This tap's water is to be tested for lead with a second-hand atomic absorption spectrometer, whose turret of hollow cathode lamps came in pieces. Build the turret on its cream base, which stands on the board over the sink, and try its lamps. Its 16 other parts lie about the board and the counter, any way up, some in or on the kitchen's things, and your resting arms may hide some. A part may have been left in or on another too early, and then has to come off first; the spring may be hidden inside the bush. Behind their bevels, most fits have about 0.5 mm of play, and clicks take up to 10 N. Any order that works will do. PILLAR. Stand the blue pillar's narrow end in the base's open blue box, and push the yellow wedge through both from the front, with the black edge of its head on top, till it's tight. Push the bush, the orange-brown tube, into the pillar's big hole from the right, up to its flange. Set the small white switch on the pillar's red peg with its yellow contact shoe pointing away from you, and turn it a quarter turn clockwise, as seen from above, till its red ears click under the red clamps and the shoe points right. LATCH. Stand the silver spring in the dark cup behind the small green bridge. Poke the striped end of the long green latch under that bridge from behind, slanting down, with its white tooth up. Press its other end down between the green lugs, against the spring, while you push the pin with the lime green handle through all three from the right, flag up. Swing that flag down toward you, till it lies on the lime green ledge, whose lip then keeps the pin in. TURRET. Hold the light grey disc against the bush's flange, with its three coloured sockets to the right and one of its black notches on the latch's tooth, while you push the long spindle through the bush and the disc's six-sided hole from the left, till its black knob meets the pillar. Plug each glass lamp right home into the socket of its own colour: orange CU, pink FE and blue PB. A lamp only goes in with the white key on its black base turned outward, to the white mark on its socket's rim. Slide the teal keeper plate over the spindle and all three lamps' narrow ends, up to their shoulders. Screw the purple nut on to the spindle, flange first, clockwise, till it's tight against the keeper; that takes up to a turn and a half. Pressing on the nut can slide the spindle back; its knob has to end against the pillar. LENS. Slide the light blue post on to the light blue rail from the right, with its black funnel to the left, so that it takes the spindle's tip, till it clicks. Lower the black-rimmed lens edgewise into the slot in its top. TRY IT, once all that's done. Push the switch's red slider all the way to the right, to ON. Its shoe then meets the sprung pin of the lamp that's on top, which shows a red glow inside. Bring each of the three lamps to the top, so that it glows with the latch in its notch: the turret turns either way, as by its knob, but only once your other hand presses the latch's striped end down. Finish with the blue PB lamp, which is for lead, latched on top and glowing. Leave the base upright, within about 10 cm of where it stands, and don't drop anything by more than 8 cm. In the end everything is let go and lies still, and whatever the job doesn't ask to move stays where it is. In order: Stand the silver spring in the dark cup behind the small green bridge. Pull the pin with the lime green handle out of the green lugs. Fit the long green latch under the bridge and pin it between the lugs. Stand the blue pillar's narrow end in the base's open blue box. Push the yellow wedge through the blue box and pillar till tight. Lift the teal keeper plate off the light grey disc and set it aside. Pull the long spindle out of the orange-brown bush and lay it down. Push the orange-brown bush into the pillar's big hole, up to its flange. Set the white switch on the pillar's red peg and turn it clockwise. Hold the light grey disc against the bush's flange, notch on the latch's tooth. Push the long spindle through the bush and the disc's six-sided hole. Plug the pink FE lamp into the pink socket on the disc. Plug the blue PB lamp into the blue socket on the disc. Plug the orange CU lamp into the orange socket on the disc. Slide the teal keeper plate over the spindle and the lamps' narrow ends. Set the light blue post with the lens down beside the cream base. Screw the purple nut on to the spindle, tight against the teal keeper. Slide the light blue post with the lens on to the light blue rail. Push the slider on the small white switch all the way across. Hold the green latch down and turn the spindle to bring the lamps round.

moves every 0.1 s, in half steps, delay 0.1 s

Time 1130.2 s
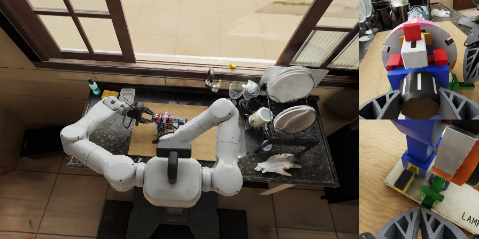C562 R476790375481581555595500532000e550694364 L465774397591539488483512402040e383713338

R500512498 L500502498500500500461
R500512496
R502508496
R502506496
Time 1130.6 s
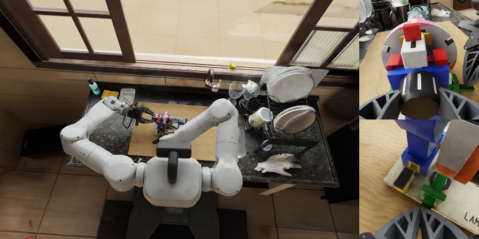C562 R476791375481581555595500532000e550695364 L465774397591539488483512402040e383713337

R502504498
R502504496
R502504496
R502504496
R502504498
R502504498
R502504498
R502504498
R502504498
R502504498
R502504498
R502504498 L500500500508500499490
R502504498 L500500500516500497490
R502504498 L500500500518500497490
R502504498 L500500500518500497490
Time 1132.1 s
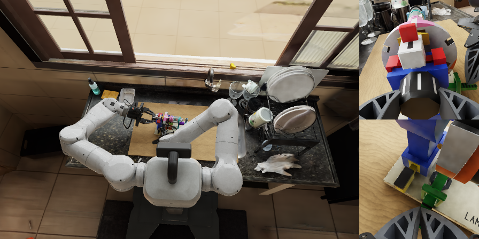C562 R476792375481581555595500533000e550695364 L465774397592538491483519403040e382712336

R502504498 L500500500518500497490
R502504498 L500500500518500497490
R502504498 L500500500518500497490
R502504498 L500500502518500497490
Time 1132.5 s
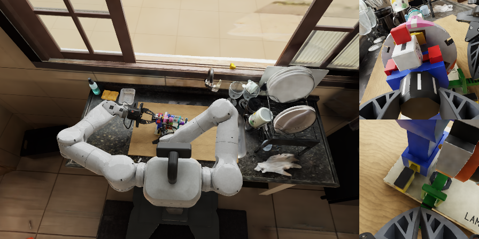C562 R476792375481581555595500533000e550695364 L465774397593537496483533407040e381713333

R502504498 L500500502518500499490
R502504498 L500500502518500499490
R502504498 L500500502518500497490
R502504498 L500500502518500497490
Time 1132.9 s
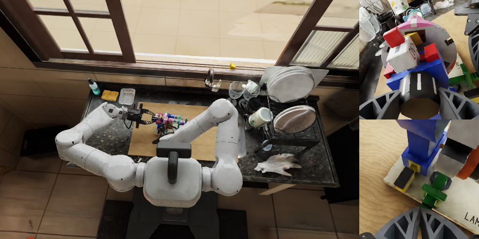C562 R476792375481581555595500533000e550695364 L465774397594535501484545412040e380713331

R502504498 L500500502518500497490
R502504498 L500500502518500497490
R502504498 L500500502518498497490
R502504498 L500500502518498497490
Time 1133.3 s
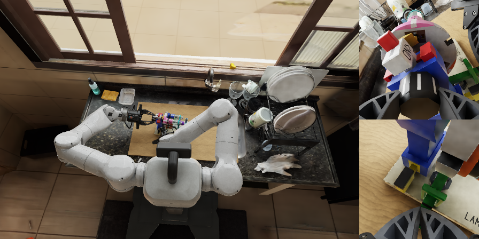C562 R476792375481581555595500533000e550695364 L465774397595532505485557419040e379713329

R502504498 L500500502518500497490
R502504498 L500500502518500497490
R502504498 L500500502518500497490
R502504498 L500500502518498497490
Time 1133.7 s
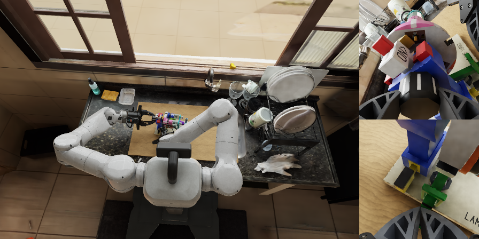C562 R476792375481581555595500533000e550695364 L465774397595529509486568428040e378714327

R502504498 L500500502512498499490
R502504498
R502504498
R502504498
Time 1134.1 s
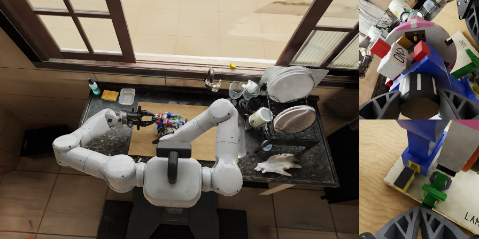C562 R476792375481581555595500533000e550695364 L465774397596527512488573433040e377715326

R502504498
R502504498
R502504498
R502504498
R502504498
R502504498
R502504498
R502504498
R502504498
R502504498 L500500502508500497490
R502504498 L500498502518500497490
R502504498 L500500502520500497490
R502504498 L500500502520500497490
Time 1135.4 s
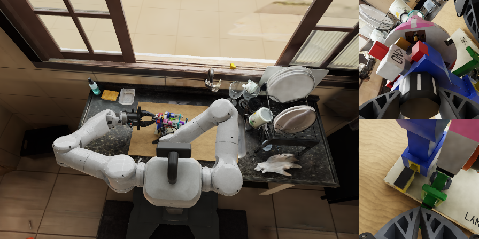C562 R476792375481581555595500533000e550695364 L465774398596524514489578439040e377716325

R502504498 L500500502520500497490
R502504498 L500498502520500497490
R502504498 L500498502520500497490
R502504498 L500498502522500496490
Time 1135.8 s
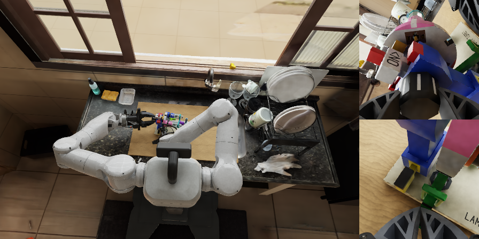C562 R476792375481581555595500533000e550695364 L465774398597520517491587451040e377717324

R502504498 L500500502522500496490
R502504498 L500498504520500497490
R502504498 L500498504520500497490
R502504498 L500498504522500496490
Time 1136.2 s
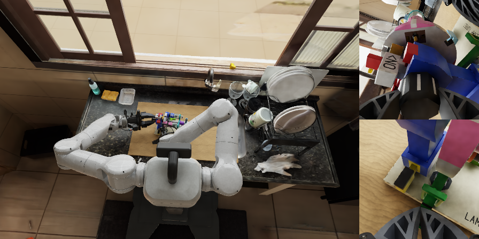C562 R476792375481581555595500533000e550695364 L465774398597514519493593465040e377719324

R502504498 L500498502522500496490
R502504498 L500498504520500495490
R502504498 L500498504520500495490
R502504498 L500498504520500497490
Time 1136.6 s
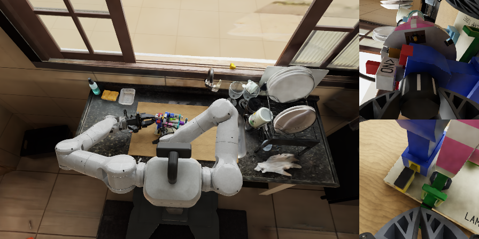C562 R476792375481581555595500533000e550695364 L465774398597508521496598480040e378721324

R502504498 L500498504522500496490
R502504498 L500498504522500494490
R502504498 L500498504512500497490e503498510
R502504498 L500498504e501492508
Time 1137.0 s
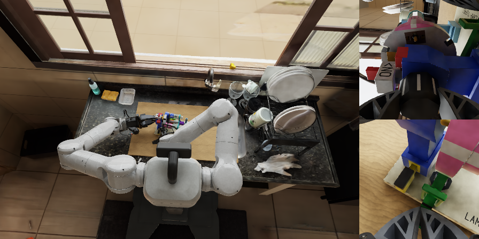C562 R476792375481581555595500533000e550695364 L465774398598503522499600494040e378723324

R502504498 L500496504
R502504498 L500496504
R502504498 L500496504
R502504498 L500496504
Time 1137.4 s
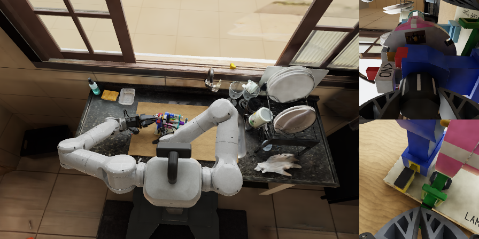C562 R476792375481581555595500533000e550695364 L465774398598503521499600494040e379722325

R502504498 L500498504
R502504498
R502504498
R502504498
R502504498
R502504498
R502504498
R502504498 L500498502500500500515
R502504498 L500498502500500500515
R502504498 L500498502500498500513
R502504498
R502504498
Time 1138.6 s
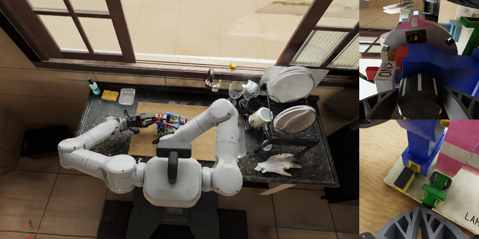C562 R476792375481581555595500533000e550695364 L465773398598503522499600494053e379722325

R502504498
R502504498
R502504498 L498500500486500503500
R502504498 L500500500470500504500
R502504498 L500496502466500506500
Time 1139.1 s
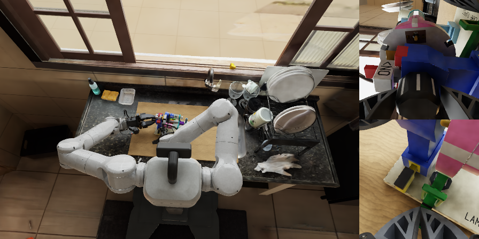C562 R476792375481581555595500533000e550695364 L465774398597506522497599486053e378721325

R502504498 L500498500466500506500
R502504498 L500496500466500506500
R502504498 L500496500466500506500
R502504498 L500494502466500506500
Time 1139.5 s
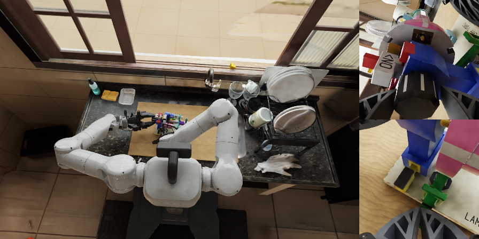C562 R476792375481581555595500533000e550695364 L465774398597516519493592461053e377718324

R502504498 L500494502466500506500
R502504498 L500494502466500506500
R502504498 L500494502466502506500
R502504498 L502496502466502506500
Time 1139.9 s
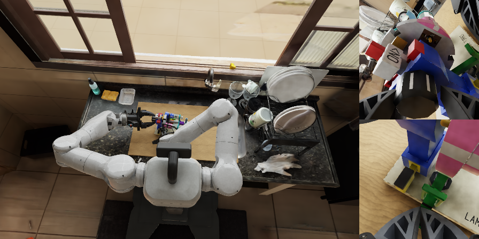C562 R476792375481581555595500533000e550695364 L465774397596525513489577438053e377715326

R502504498 L502496504466500506500
R502504498 L502496502482500503460
R502504498 L502496504498500500460
R502504498 L502500500500500500460
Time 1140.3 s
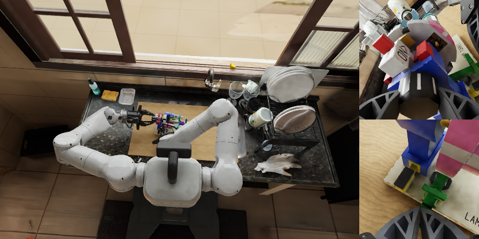C562 R476792375481581555595500533000e550695364 L465774398595530509486565425040e378713328

R502504498 L500500500500500500461
R502504498 L500500500500500500461
R502504498 L502500500500500500461
R502504498 L502500500508500499490
R502504498 L500500500514500497490
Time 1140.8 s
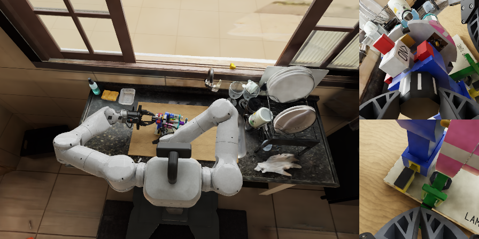C562 R476792375481581555595500533000e550695364 L465774398595530509486566426040e378713328

R502504498 L500500500516500497490
R502504498 L500500500518500497490
R502504498 L500500500518500497490
R502504498 L500500500518500497490
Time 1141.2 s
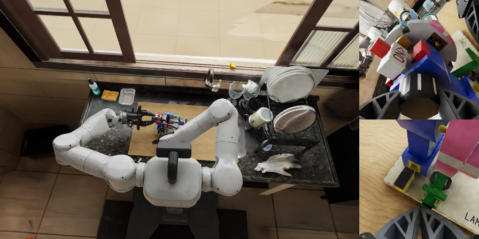C562 R476792375481581555595500533000e550695364 L465774398596526512488575435040e378714327

R502504498 L502500500518500497490
R502504498 L502500500518500495490
R502504498 L500500500518500495490
R502504498 L500500500516500497490
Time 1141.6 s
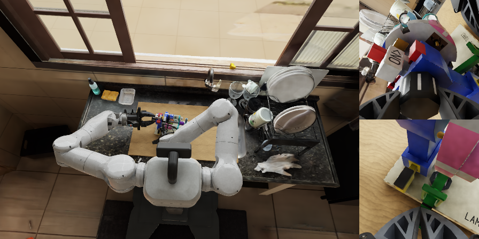C562 R476792375481581555595500533000e550695364 L465774398596522515489583446040e377715326

R502504498 L502500500516500497490
R502504498 L502500500518500497490
R502504498 L500500500518500497490
R502504498 L500500500518500497490
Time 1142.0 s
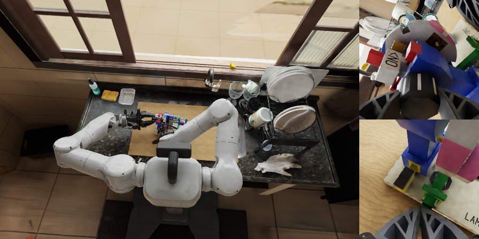C562 R476792375481581555595500533000e550695364 L465774398597518518491590457040e377717325

R502504498 L500500500518500497490
R502504498 L502500500518500497490
R502504498 L502500500510500497490
R502504498
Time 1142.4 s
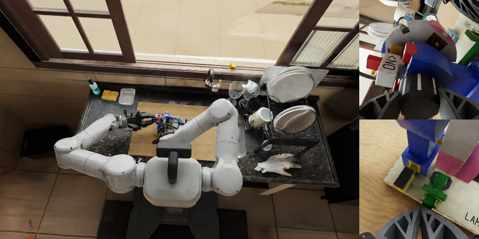C562 R476792375481581555595500533000e550695364 L465774398597513520493595468040e377719324

R502504498
R502504498
R502504498
R502504498
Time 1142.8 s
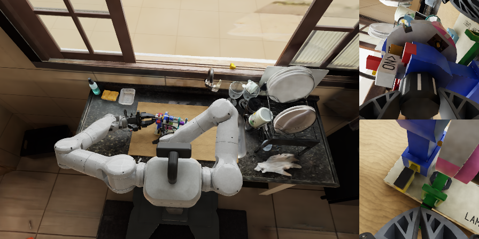C562 R476792375481581555595500533000e550695364 L465774398597513520494595468040e377719324

R502504498
R502504498
R502504498
R502504498
R502504498
R502504498
R502504498
R502498498
R502494498 L500500500502500500490
R502490498
R500488498 L500500500504500500490
R500488498
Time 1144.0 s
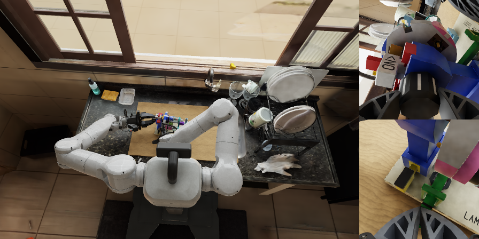C562 R476791375481582554595500533000e550694364 L465774398597513520494595469040e377719324

R500488500
R500488502
R500490502 L500500500504500500490
R500490502
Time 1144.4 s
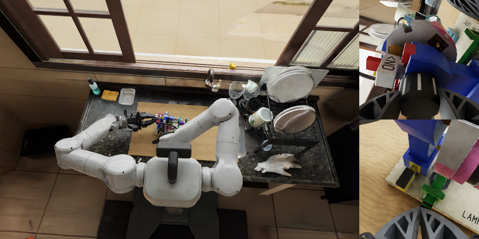C562 R476789375481582554595500533000e551694364 L465774398597512520494595470040e377719324

R500488502
R500488502
R500488502 L500500500502500498490
R500488502
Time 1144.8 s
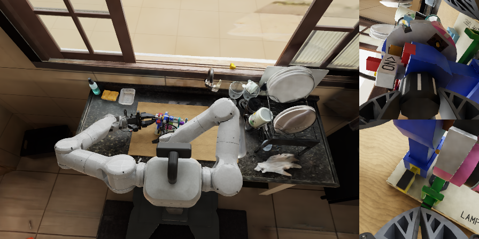C562 R476788375481582554595500533000e551693364 L465774398597512520494596472040e377719324

R500488502 L500500500502500500490e501490508
R500488502 Le501490508
R500488502 L500498500504500500490
R500490502
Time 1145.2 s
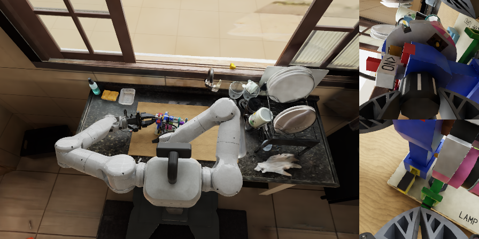C562 R476787375481582554595500533000e552692364 L465774398597511520495596473040e378718325

R500494502 L500500500504500500490
R500496502 L500500500506500500490
R500496502 L500500500508500497490
L500500500508500497490
